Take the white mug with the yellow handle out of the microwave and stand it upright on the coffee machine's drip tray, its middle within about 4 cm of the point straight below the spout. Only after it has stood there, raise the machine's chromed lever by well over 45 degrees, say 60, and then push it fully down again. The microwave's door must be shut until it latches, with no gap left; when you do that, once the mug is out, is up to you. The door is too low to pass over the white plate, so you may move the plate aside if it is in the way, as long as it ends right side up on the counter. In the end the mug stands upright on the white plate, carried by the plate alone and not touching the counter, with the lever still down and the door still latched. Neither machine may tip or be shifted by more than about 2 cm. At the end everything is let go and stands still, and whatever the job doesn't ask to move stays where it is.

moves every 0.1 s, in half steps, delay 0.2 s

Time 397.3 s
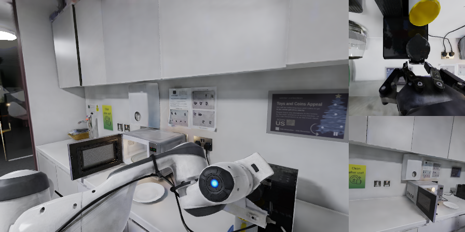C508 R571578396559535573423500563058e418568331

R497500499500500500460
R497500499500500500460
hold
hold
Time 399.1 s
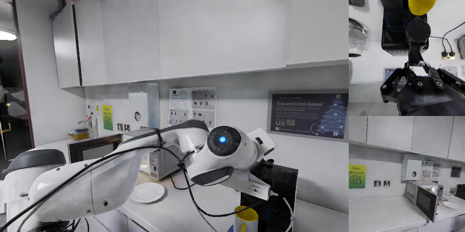C508 R575567400556547569423499563050e422559342

R517486525504498498514
R514490520504498498514
R512492519504498498514
R510494515504498498508
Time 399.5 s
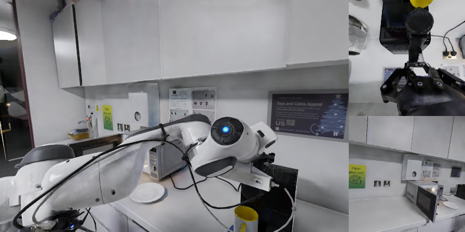C508 R577564403556548568423500564053e425558347

R508502507
R506508499
R504512494
R500512496
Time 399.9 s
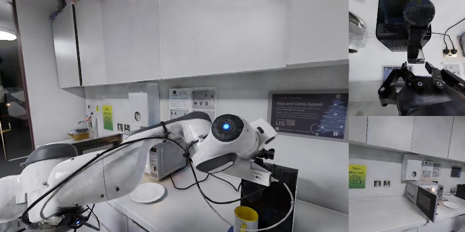C508 R578562406556546569423500563064e426558349

R499510498
R498506501
hold
R499480503501510497500
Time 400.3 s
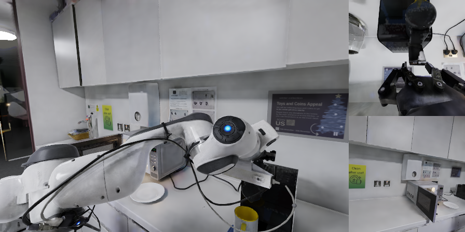C508 R578563405556546569423499563064e427558349

R501460502501520497500
R499448503500526500500
R493448504498526501500
R490468498496522504500
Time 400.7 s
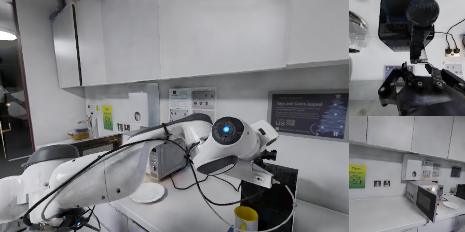C508 R580561405559544568425500566064e426558349

R489486492496516504500
R490502489496512504500
R492508488496510504500
R491510491495510503500
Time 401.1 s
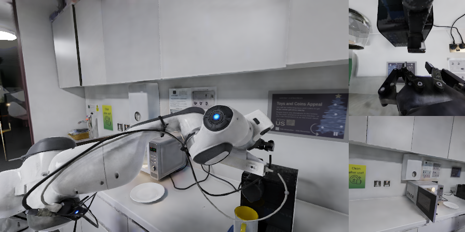C508 R580555406563543564429499570064e425554350

R492506493496508502500
R489504496496506502500
R491504500496504502500
R493504504
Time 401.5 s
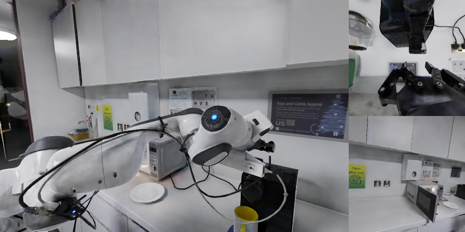C508 R580555405565544563431499572064e424553350

R497504504
R500502504
hold
hold
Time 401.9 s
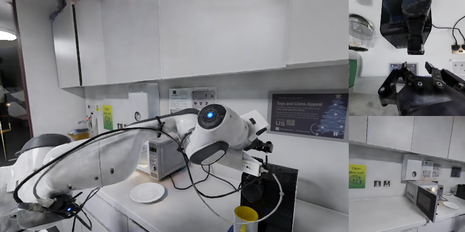C508 R578556405565546560432500573064e423551349

hold
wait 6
R502498499500500500476
R502498499500500500476
R502498499500500500479
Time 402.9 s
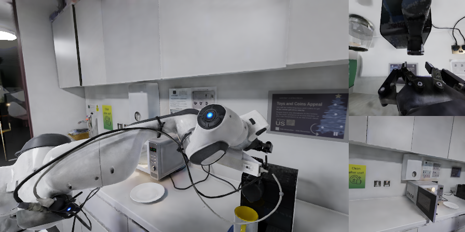C508 R578556405565546560432500573063e423551349

R503498501500500500489
hold
hold
hold
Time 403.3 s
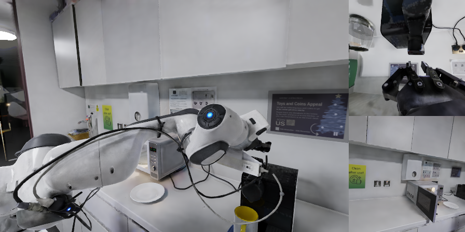C508 R579556405566545560432500574040e423551349

hold
hold
hold
hold
R499504498
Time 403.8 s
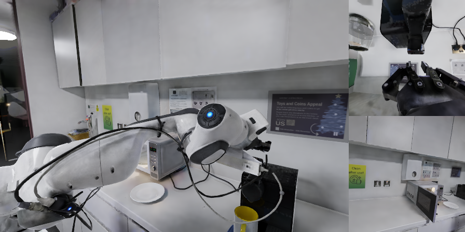C508 R579555405566545560432500574040e423551349

R491520487501500502491
R481536476501498502491
R470558463501498502483
R460576455500498500490
R458582461501498497491
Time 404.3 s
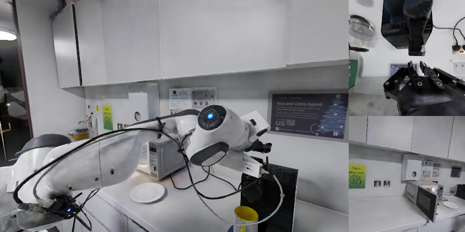C508 R579556404566546560433500574030e423552349

R460584473
R465568488502496495500
R471552501502494495500
R477536507502496495500
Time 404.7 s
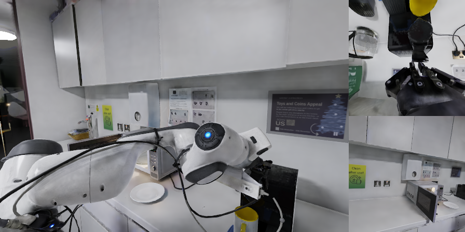C508 R576569396565547559434499575019e419553341

R479526508500496496500
R481516507499496494500
R484510504499496494500
R484508504499496494500
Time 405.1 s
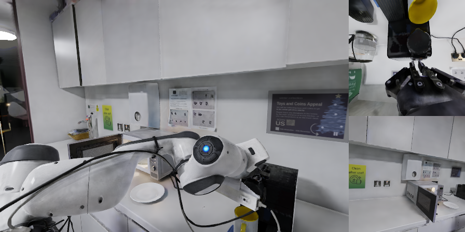C508 R574575396565547560433498574019e418555338

R484508504
R475492490
R464476478
R444478455497498499524
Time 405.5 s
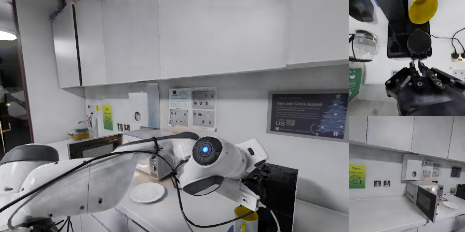C508 R574575396565547560433499574019e417555338

R426480437496498502524
R424490442495496503531
R427496454494496505522
R445498480495494503512
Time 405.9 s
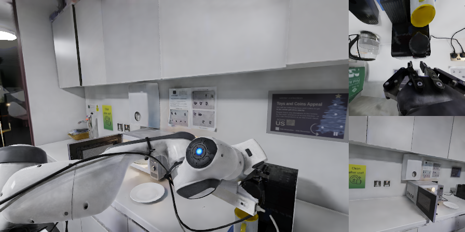C508 R571573390566546560434499575032e414554334

R461496502495494503500
R473494513496494502500
R479492515
R480490510
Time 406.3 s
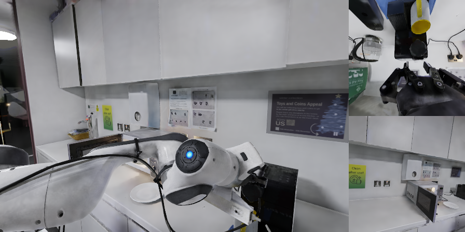C508 R564574383565547559433499575054e407553328

R481488507
R484488504
R487492502
R493496499
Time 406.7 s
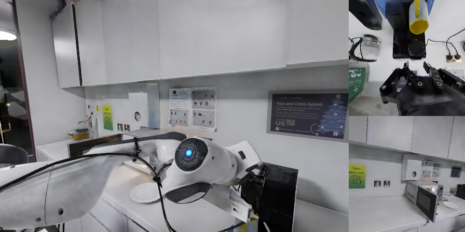C508 R563574385564548560432500574054e407552328

hold
hold
hold
hold
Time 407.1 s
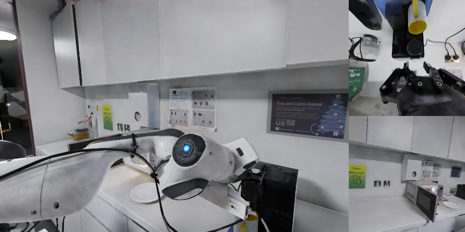C508 R561572385564549560432500573054e405550329

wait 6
R497510499497510508500
R493520499493518517500
R486532498487532531500
R479536499480542541500
R477534498474550547500
R471532496471554548500
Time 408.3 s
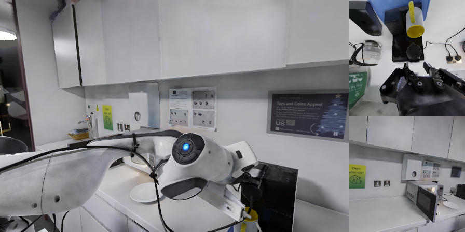C508 R560576385563553557434496575054e405548330

R469532491471556548500
R464532487470558547500
R461538481472562543500
R461540480474564538500
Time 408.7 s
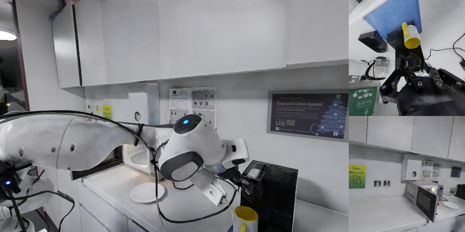C508 R557583386558572539453491588054e404534343

R456548480477566525510
R452558480478568513510
R447566480483566497516
R442570482485562483508
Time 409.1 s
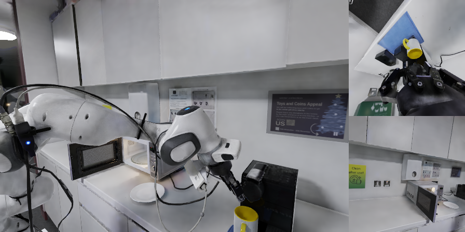C508 R552589385549586515481494598055e404525358

R443566484488554472514
R440562488490548467507
R441552494493540468512
R443546502495534469505
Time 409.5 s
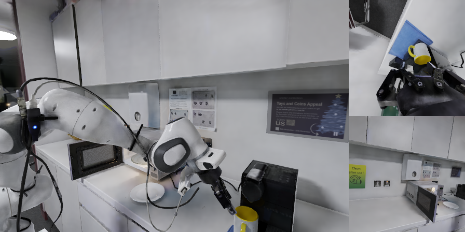C508 R547600381555583490515502599076e400519368

R451536509498526474508
R457532513500520478500
R468524516502512486500
R479518520503506492500
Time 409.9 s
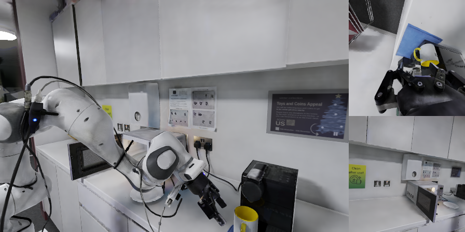C508 R541606378563574476532503595087e397516374

R484514522
R487514522
R487516522
R487518522
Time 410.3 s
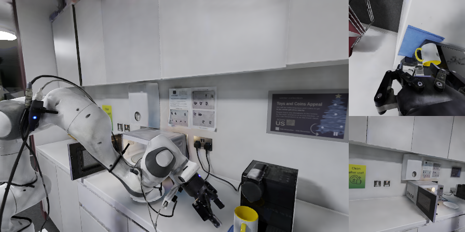C508 R539606378565571473537501593088e395516376

R489516519
R493510513
R496504506
R500498500
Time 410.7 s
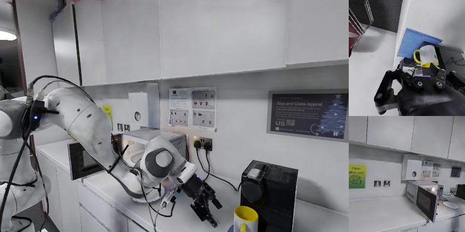C508 R538608380566571474537500593088e395516376

hold
hold
hold
hold
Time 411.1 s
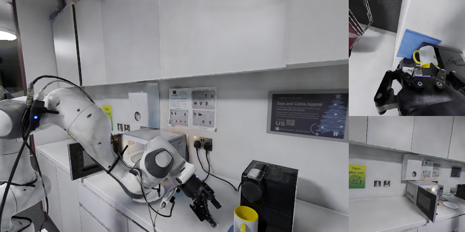C508 R537608380566571474536500593088e395515377

hold
R513514500497498499482
R524528499494498496482
R538544496492500493462
R555556497492500493472
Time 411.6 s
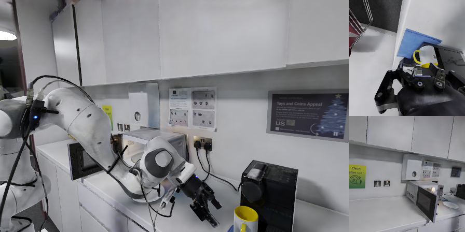C508 R537608380566570474536500593086e395515377

R571566494492502493464
R584570489492502493474
R589568485495502494483
R589564480496502496493
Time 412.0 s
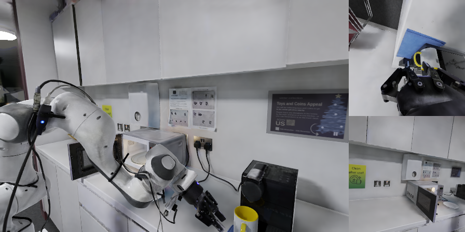C508 R541615379569567471535504594042e400519376

R580554480
R570544483
R554530491
R542518495
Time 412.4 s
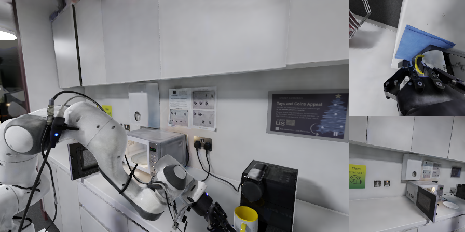C508 R549623377570565470535505594030e409525374

R532510497
R526506498
R521506498
R521508496
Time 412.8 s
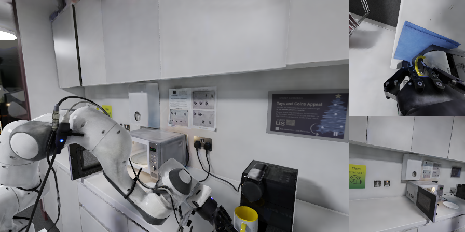C508 R552625376570565471535505594030e413528373

R517508498
R513508498
R508504498
hold
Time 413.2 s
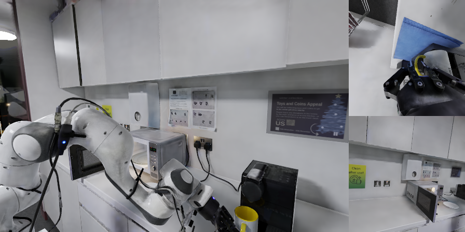C508 R554625376570564469536506593030e414529373

hold
hold
R496498500
R496498500
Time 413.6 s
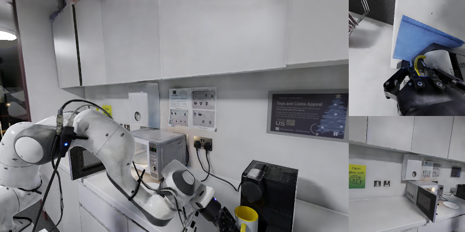C508 R555626376570564469536505593030e415530373

R496498500
R496498500
R496498500
R496498500
R496498500
R496498500500500500471
R496498500500500500471
R496498500500500500474
R496498500500500500484
R496498502500500500490
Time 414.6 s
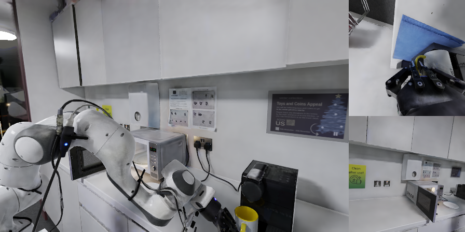C508 R555626376570564469536505593014e415530373

R496498502501500502490
R496498502501500502490
R496498502
R496498502
R496498502
hold
R486482503
R474464506
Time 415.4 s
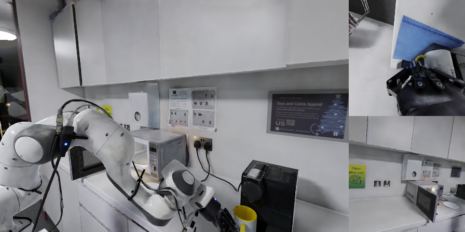C508 R555626376570564469536505593011e414530373

R431452528
R392444548499500498490
R357448576
R337454595
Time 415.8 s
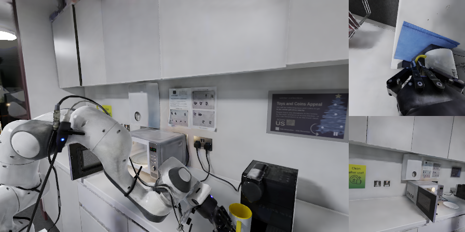C508 R550624378569565469536506593010e410526374

R331466610500504496490
R332474611497506495490
R338478610497508495490
R343480610497508495490
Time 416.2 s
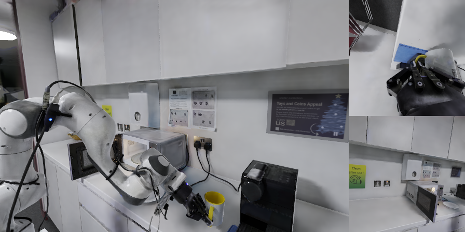C508 R528621393569566471535505594010e396516382

R347478610497508495490
R352476610496508493490
R354476611498508492490
R358474614498506492490
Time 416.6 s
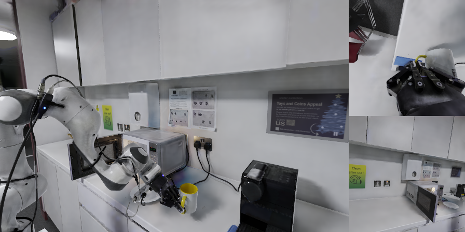C508 R504622412567567469537506593010e379510390

R361474615498506492490
R363474616500504491490
R373474613500504491490
R380476609500504491490
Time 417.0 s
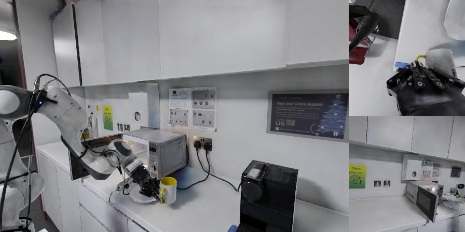C508 R481622430566567467539507592010e365508395

R405476592501504493490
R427478582501502493490
R450480565502502495490
R463480556502502495490
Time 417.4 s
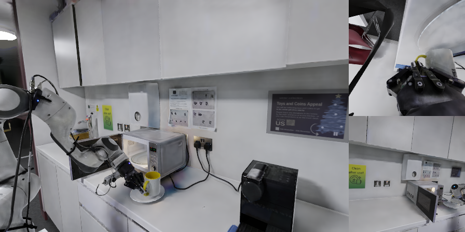C508 R461622445567566465540507591010e355508396

R483480542502502495490
R497478535504502494490
R508478529504502496490
R512478528504502496490
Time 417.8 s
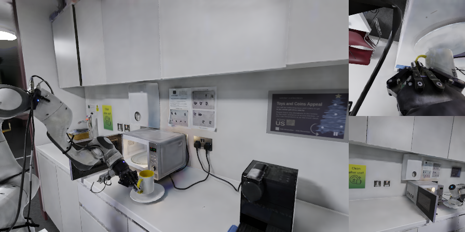C508 R453622450567565464541508591010e353508397

R512478528
R512476528
R510480524
R507488519
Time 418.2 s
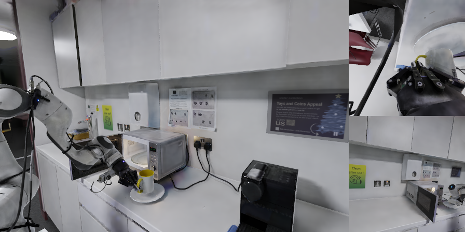C508 R454621450567565465542507591010e353508397

R503498510
R500504504
R498508501
R500508500
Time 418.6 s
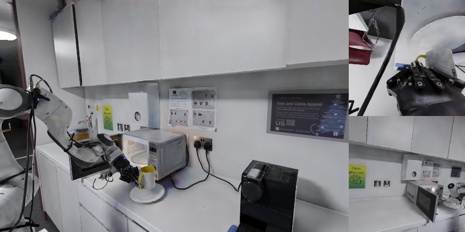C508 R455618453569564465542505591010e353508397

R500506500
hold
hold
hold
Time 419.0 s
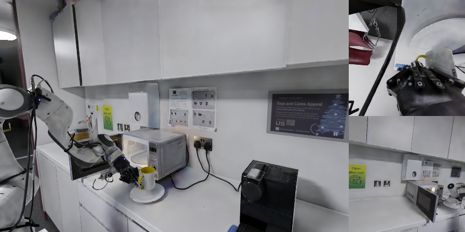C508 R454619453568564465542505591010e353508397

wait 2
R500518500494494496490
R500536500490490494490
R500548500490490494490
R500556500493492495490
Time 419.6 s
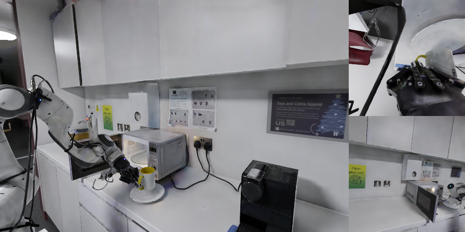C508 R454620453569564465541506591010e355508397

R501552497496496497490
R503546496
R504530498
R506516499
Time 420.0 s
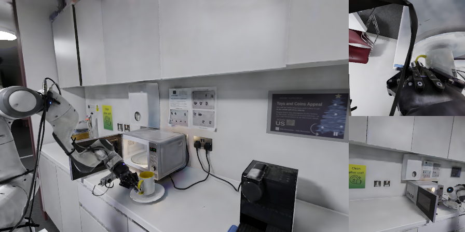C508 R454626454571561465539508592010e360508399

R505508497498496496517
R504510494499496498517
R502510495499496498517
R502510495497496499515
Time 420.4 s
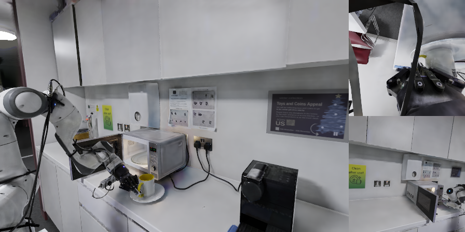C508 R454629453571561464540508591011e364508400

R501512493498496501506
R500512496
R500512496
R500512496
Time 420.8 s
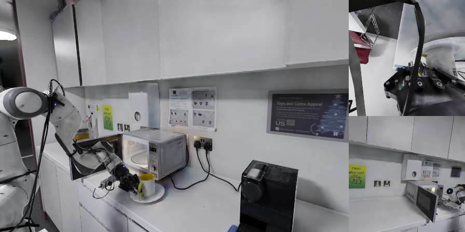C508 R454629453571560464540507591028e364509400

R499512494
R497514495
R497512495
R495510498
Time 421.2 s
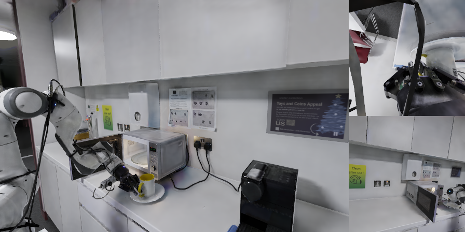C508 R454629453572560464539508592028e364509400

R496506502
hold
hold
hold
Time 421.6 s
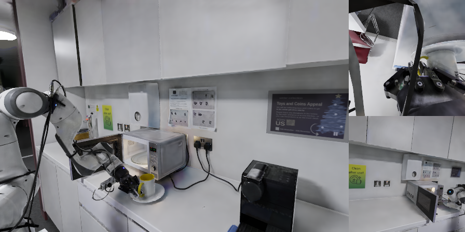C508 R454631452571561465538509592028e365509400

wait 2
R487490505
R472480512
R446458522
R424434531
R395404546496484504500
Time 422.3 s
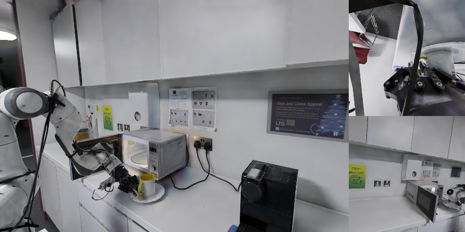C508 R453631453571561466537508592028e364509401

R377384553494466510500
R362370556494450514495
R357366554496440520495
R356368552497434521491
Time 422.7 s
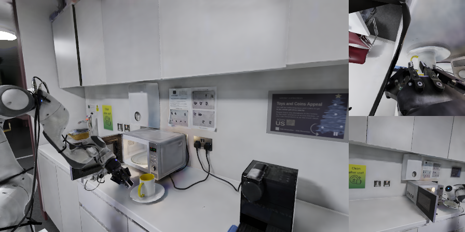C508 R438622464570565472529510595028e350508395

R356372552499432525495
R355382555498430528492
R354388558497428530500
R353394558497428533492
